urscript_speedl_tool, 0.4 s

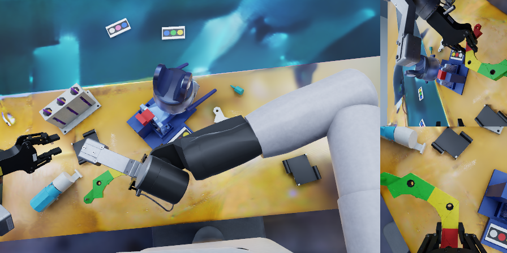R -173 738 72, -36 92 13, 41 4 91, 27. L -344 639 125, 66 59 47, -22 74 -63, 29. Camera 854, -6 97 25, 100 6 0

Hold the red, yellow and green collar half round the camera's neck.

speedl(in_tool([0.049, 0.047, -0.072, 0.12, 0.21, -0.30]), a=5) # right
rq_move(255) # right
speedl(in_tool([0.010, -0.039, 0.017, 0.16, -0.02, 0.38]), a=5) # left
rq_move(155) # left
